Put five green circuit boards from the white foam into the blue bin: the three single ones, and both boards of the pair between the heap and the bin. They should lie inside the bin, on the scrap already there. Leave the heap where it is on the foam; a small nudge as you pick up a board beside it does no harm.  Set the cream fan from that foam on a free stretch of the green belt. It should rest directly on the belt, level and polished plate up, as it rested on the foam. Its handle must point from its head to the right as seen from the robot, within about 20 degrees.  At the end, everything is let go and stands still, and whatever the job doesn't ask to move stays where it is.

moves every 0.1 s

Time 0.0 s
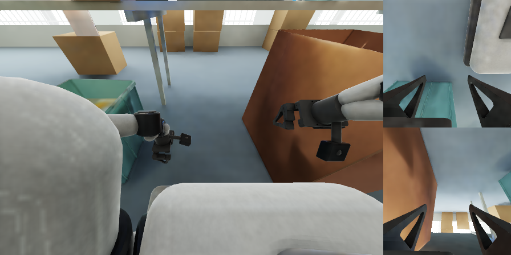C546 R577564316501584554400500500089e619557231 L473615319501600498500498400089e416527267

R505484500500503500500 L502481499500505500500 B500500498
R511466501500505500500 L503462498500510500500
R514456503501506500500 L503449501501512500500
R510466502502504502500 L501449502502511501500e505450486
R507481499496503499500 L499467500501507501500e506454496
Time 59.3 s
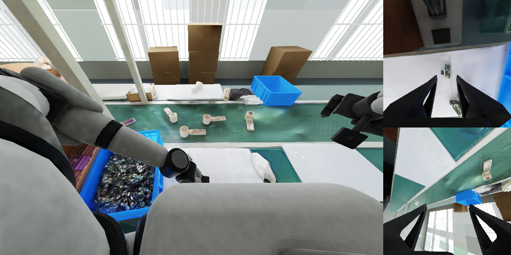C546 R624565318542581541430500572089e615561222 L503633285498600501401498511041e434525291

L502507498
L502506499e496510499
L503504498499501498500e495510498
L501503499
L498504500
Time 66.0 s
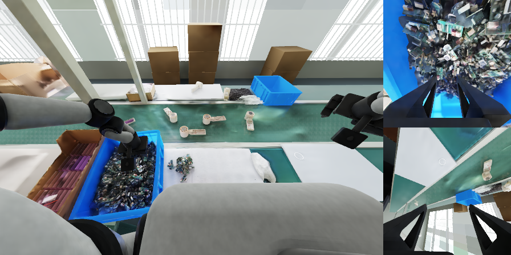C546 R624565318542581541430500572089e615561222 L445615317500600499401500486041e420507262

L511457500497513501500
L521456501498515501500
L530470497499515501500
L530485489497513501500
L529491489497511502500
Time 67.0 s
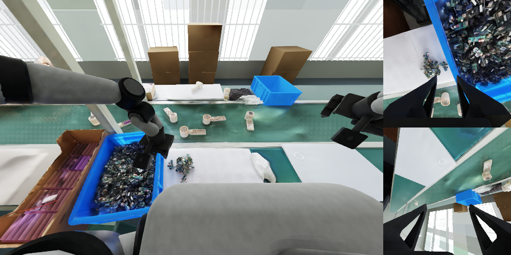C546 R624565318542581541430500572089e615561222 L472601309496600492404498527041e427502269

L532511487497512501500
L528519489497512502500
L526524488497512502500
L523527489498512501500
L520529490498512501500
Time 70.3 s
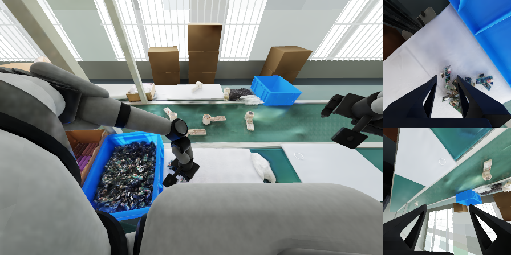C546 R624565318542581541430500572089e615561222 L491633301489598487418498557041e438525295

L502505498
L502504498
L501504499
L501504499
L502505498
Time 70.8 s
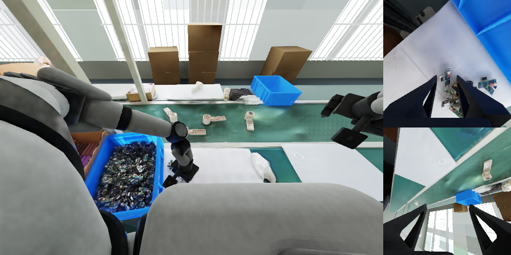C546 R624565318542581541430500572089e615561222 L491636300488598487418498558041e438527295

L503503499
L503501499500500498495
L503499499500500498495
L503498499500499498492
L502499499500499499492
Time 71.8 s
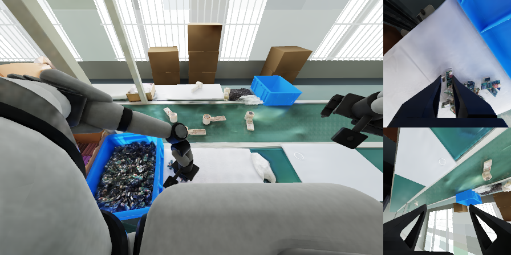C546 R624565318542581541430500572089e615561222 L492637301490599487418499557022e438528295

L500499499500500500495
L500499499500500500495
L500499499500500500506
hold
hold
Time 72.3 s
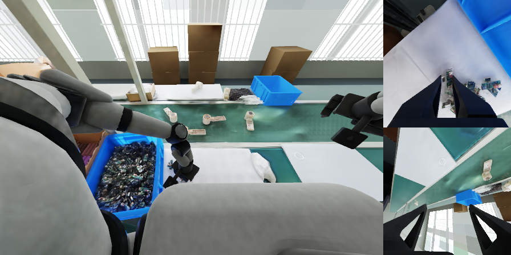C546 R624565318542581541430500572089e615561222 L492637300490599487418499558022e437527295

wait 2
L499481501
L499464501
L495451511502493501500
L490450519504486501500
L486449522505482501500
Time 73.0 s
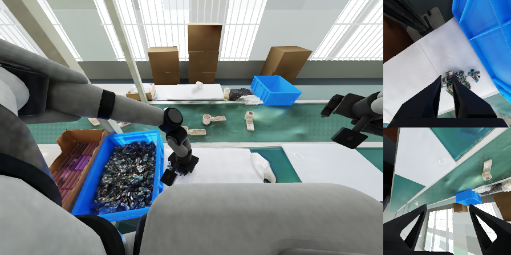C546 R624565318542581541430500572089e615561222 L490619302493599486411500546022e434515288

L485449523506481501500
L481455524506480501500
L476461524506480500500
L469477521505482501500
L465489520504484501500
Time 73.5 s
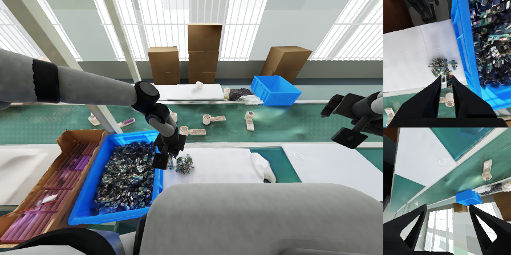C546 R624565318542581541430500572089e615561222 L480603311496600491401498517022e428504273

L466496517503486501500
L466497515503486500500
L466498515503485499500
L466498516503485500500
L466499515503485500500
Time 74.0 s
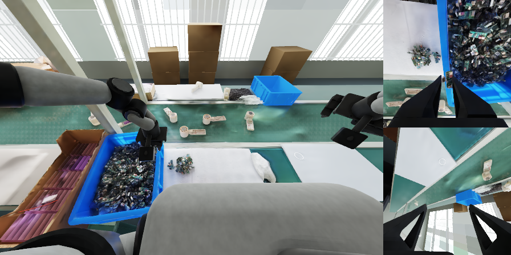C546 R624565318542581541430500572089e615561222 L464602319497600495400497492022e424503266

L467499514503486499500
L466498514503486499500
L466502515503485499500
L468505515503484499500
L474505512502486499500
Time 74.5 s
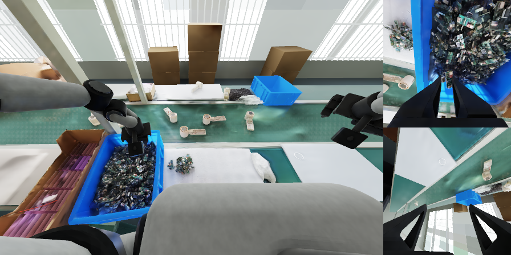C546 R624565318542581541430500572089e615561222 L448604325498600499405498468022e422504262

L485509507502493499500
L492514505
L494516503
L494513503
L497510503
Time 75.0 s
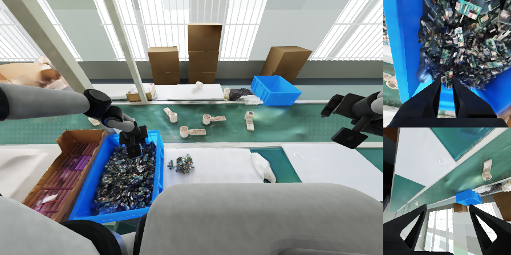C546 R624565318542581541430500572089e615561222 L444611326500600500407500464022e421507264

L497508502
L497506502
L497505503
L497504503
L498504503
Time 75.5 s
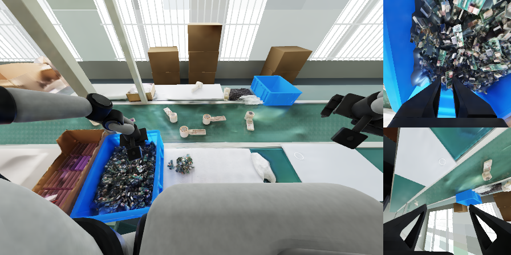C546 R624565318542581541430500572089e615561222 L443614326500600500407500464022e421508265

L498504503
L498503503
L499501503500500500521
L499500503500500500521
L500499503500500500515
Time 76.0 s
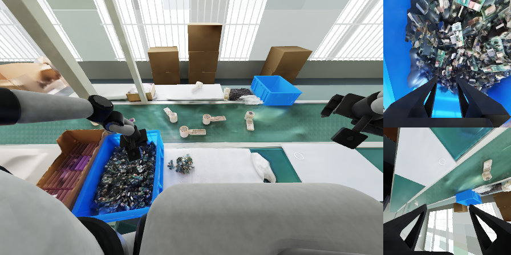C546 R624565318542581541430500572089e615561222 L442615326500600500407500464040e421509266

L500498503
L500498503
L500499502
L500499501
L500498501
L500498501
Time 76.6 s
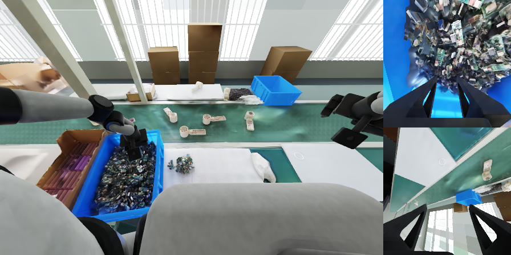C546 R624565318542581541430500572089e615561222 L442615327499600500407499464041e421509266

hold
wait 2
L503484501504493501500
L506469501507485502500
L508463499508481503500
L507468498508481503500
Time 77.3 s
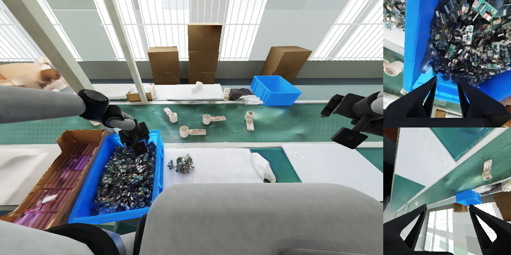C546 R624565319542581541430500572089e615561222 L446606328497600509416502446041e420505258

L516478492507481502500
L521484491507481503500
L528490488507482503500
L532495487507482502500
L535498485506482502495
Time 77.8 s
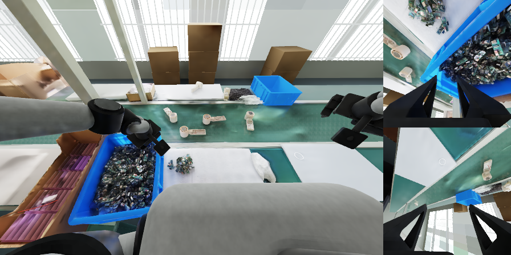C546 R624565318542581541430500572089e615561222 L458600324488597522439510421041e421502252

L535499486505482502495
L525499489502491501500
L524502488502491501500
L526503487505484502500
L538509484505485501500
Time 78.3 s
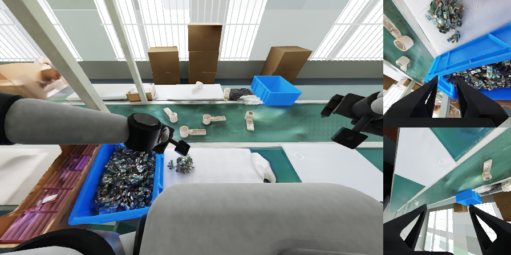C546 R624565318542581541430500572089e615561222 L470600321478593528462518409037e424505265

L534514486505486500500e519527565
L520525489502492500500e515530549
L511534491
L503536495
L500526495
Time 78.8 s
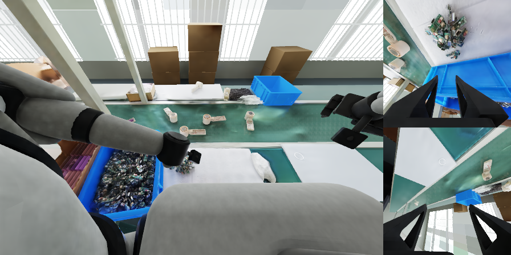C546 R624565318542581541430500572089e615561222 L478613317476593528472521406037e429519284

L501521495
L498519499
L497519498
L498515497e504506506
L498511498e505503505
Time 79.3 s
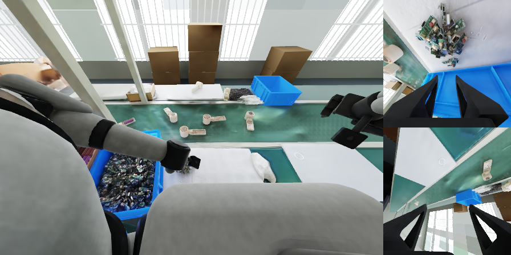C546 R624565318542581541430500572089e615561222 L477622317475593529472521406037e430526287

L498509498
L500507500
L500507498
L501505498
L500504499
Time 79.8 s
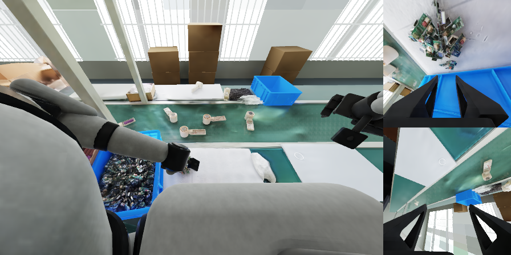C546 R624565318542581541430500572089e615561222 L476625317475593528472521406037e430528288

L500505500
L500505500
L501503499e504497503
Le504495503
hold
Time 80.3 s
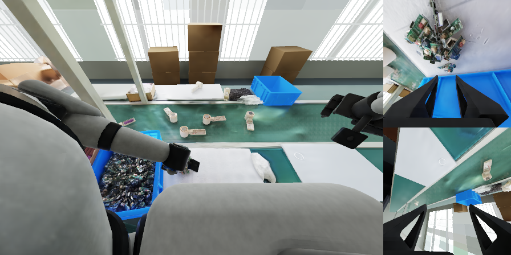C546 R624565318542581541430500572089e615561222 L477627316475593528472521406037e431529289

hold
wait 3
L499506499
L499511498500498500500
L500513497
L501510497
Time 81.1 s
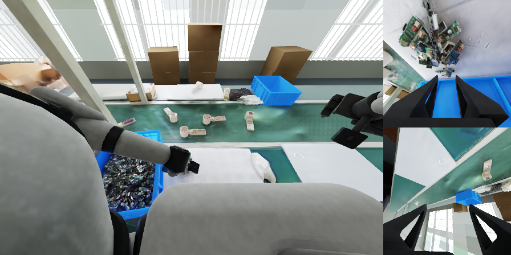C546 R624565318542581541430500572089e615561222 L476631316475593527473520406037e431533290

L499507500
L500505500501498500500
L501505500
L500505499
L499504500e503500503
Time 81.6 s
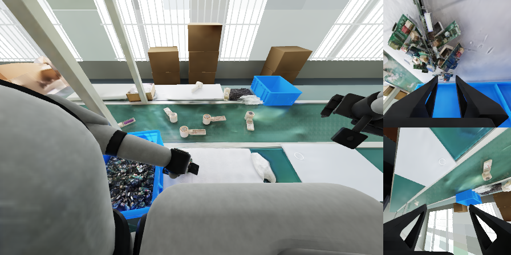C546 R624565318542581541430500572089e615561222 L476634316475593528474521406037e431536290

L500504500e504500503
L500503499
L501501499500499500495
L501499499500499500495
L501499499499500499492
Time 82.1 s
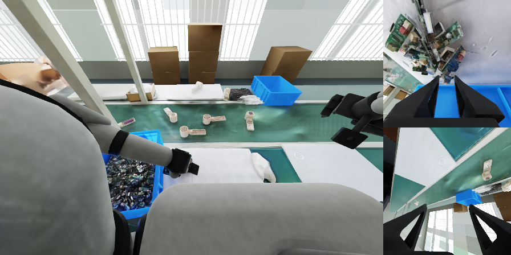C546 R624565318542581541430500572089e615561222 L476635316475592529474522406030e432537291

L500499499499500500492
L499499498499499500492
L499499499499499500492
L500499499500500500492
L500499499500500500492
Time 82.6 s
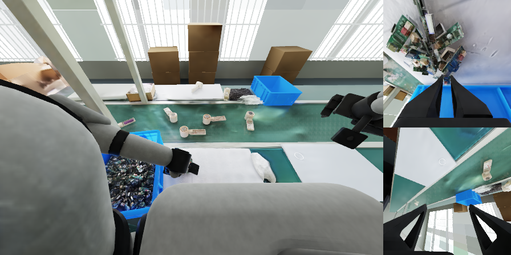C546 R624565318542581541430500572089e615561222 L476635316475593528475522406015e432537291

L500499499500500500494
L500499500500500500494
L500499500500500500495
L500499500500500500495
L500499500500500500506
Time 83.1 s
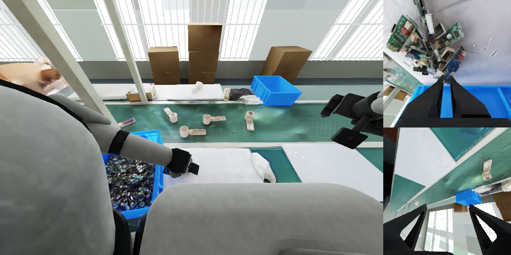C546 R624565318542581541430500572089e615561222 L476635316475593528475522406013e432536291

hold
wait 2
L500493500
L500487500
L500477500
L499471500
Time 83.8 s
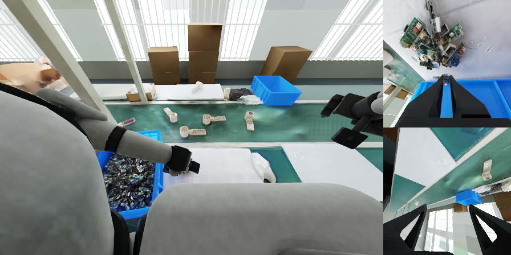C546 R624565318542581541430500572089e615561222 L477630316476593528474522406013e432533291

L499480500
L498492500
L498499498
L498499498
L498499498
L498499499
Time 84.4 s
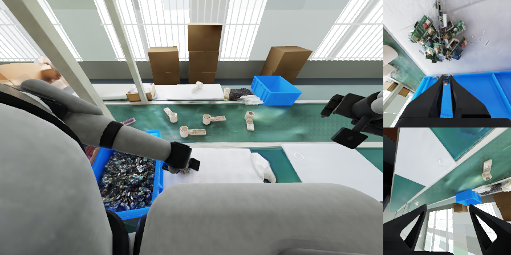C546 R624565318542581541430500572089e615561222 L477626316475592529475522406013e432529290

hold
hold
hold
L503482500
L506465500
L506454505
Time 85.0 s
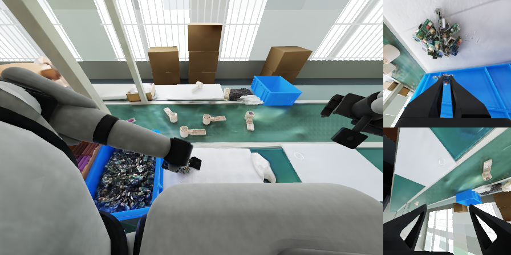C546 R624565318542581541430500572089e615561222 L478619315475593526475520405013e432523288

L504454507
L502455506
L501457505501499499500e505452477
L489466504499497496500e499453461
L478472506499496494500
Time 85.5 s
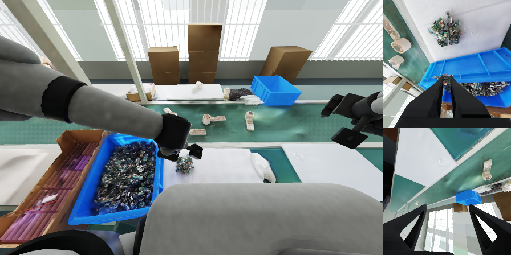C546 R624565318542581541430500572089e615561222 L477601314477595523478518404013e432503276

L465482502497493494500
L462487503497492493500
L473491505499494496500
L473494504498494496500
L470497500496495494500
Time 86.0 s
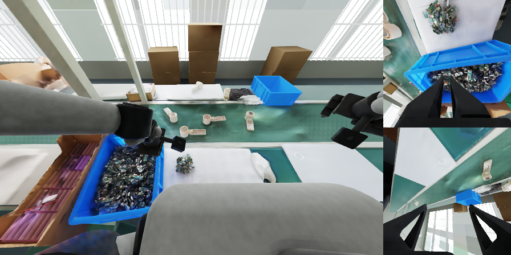C546 R624565318542581541430500572089e615561222 L463598313486598512489511401013e425498255

L468496502498494496500
L470495503498494496500
L469497500496495494500
L468498501497494496500
L470504501498495496500
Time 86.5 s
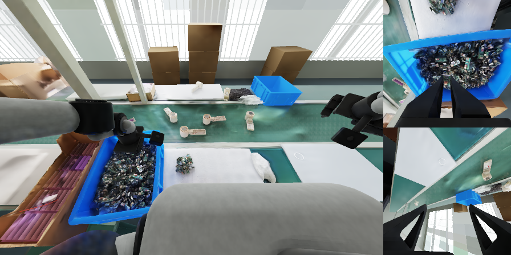C546 R624565319542581541430500572089e615561222 L448598313494600504500504400013e422499242

L471510499497496495500
L469518498496494496500
L477521497497496497500
L488518499498499497500
L493515503
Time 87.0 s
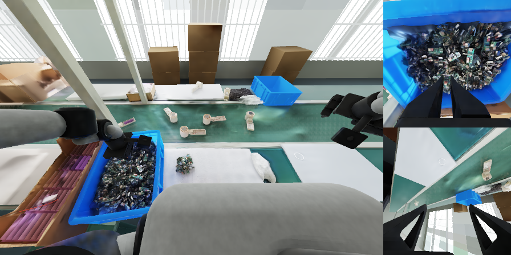C546 R624565318542581541430500572089e615561222 L437606311500600498506498400013e421501243

L496514503
L500512504e495506509
L499509504e495506506
L498508501
L497507500
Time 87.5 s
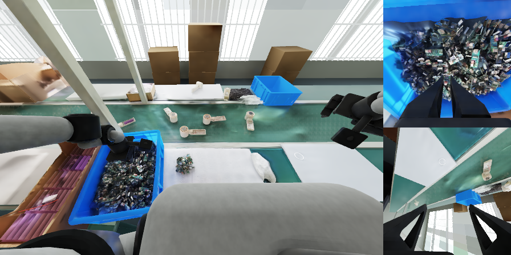C546 R624565319542581541430500572089e615561222 L437612311501600498506498400013e419504246

L497504503
L498504504
L497505504
L497505504
L498503504
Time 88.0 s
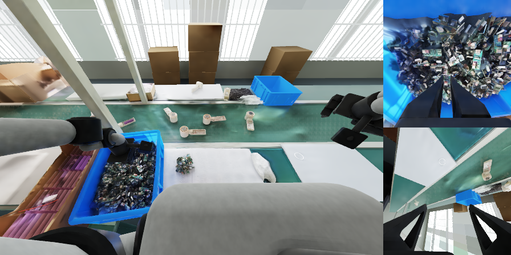C546 R624565319542581541430500572089e615561222 L437614311501600498506498400013e419504247

L499501504502500501535
L499499504502500501535
L499499504501501501524
L498499504501501501506
L500499503
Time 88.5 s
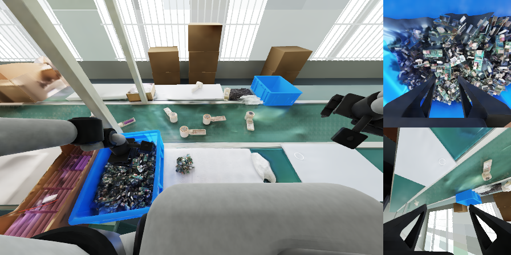C546 R624565319542581541430500572089e615561222 L437614312501600498506498400047e419505248

L498499503
L498499503
L499499502
hold
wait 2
L500478500
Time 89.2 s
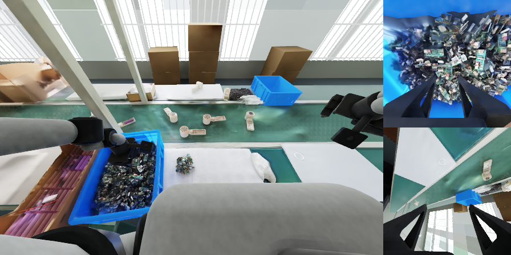C546 R624565318542581541430500572089e615561222 L437614312500600499505499400047e419504247

L500456500
L500442501
L499442502
L500465500
L501486500
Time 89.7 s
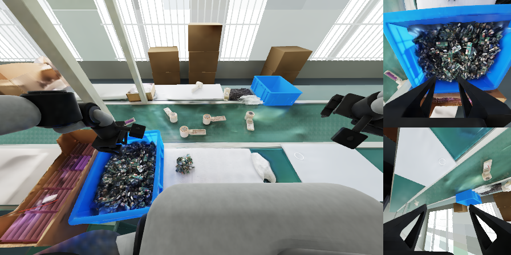C546 R624565319542581541430500572089e615561222 L435593314499600501506501400047e421501234

L502499496
L503500495
L503500496
L503500496
L502499497
L501499498
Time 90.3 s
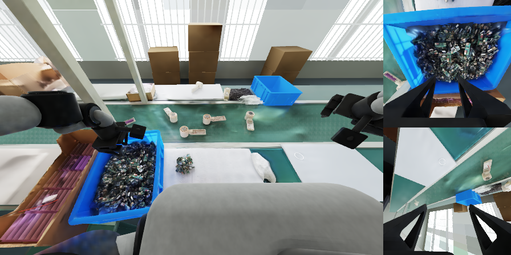C546 R624565319542581541430500572089e615561222 L436593313499600500506500400047e421501234

hold
hold
hold
hold
hold
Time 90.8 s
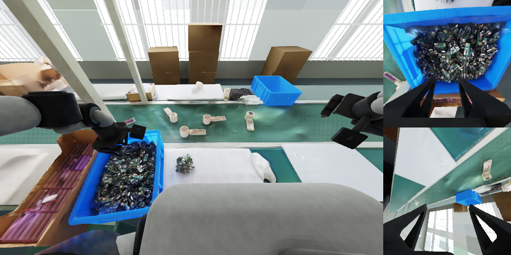C546 R624565319542581541430500572089e615561222 L436593312500600499506500400047e421501233

hold
hold
hold
hold
hold
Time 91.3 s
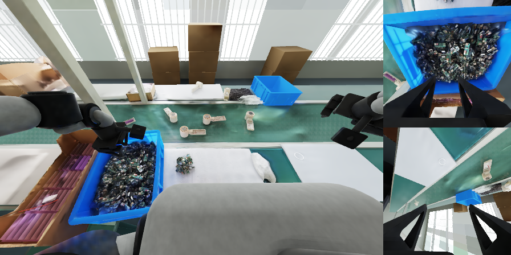C546 R624565319542581541430500572089e615561222 L436593312500600499506499400047e421501233

hold
hold
hold
hold
hold
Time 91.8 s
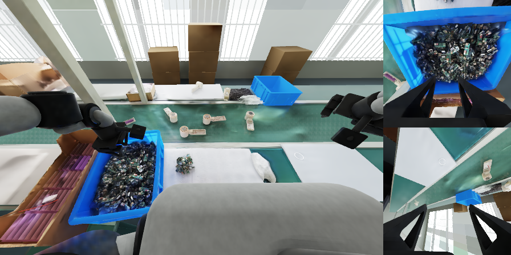C546 R624565319542581541430500572089e615561222 L436593312500600499506499400047e421501233

done
